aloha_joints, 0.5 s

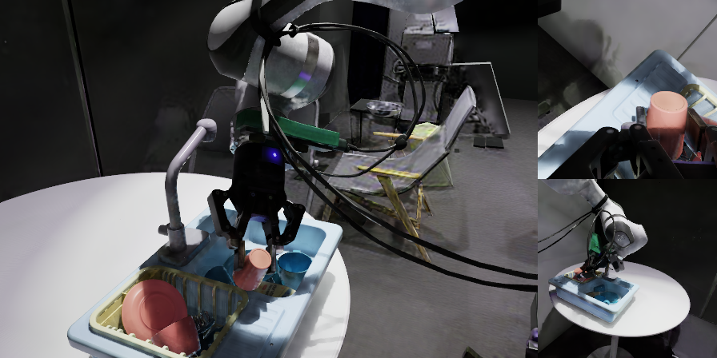R joints 8 36 -20 -94 48 88 13, 567 92 163, -33 69 -65, 72 62 30, 36. Camera 344 479 497, 42 -80 -43, -89 -46 0
[0.141, 0.623, -0.345, -1.638, 0.842, 1.544, 0.225, 0.43]

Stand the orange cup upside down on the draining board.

[0.063, 0.724, -0.289, -1.657, 1.044, 1.383, 0.474, 0.00]
